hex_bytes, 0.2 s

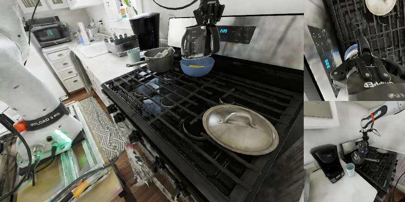R 227 121 588, 5 98 -18, -92 -3 -40, 31. Camera 363, -8 62 78, 99 12 0

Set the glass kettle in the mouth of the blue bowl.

7F780383A800800800FFB
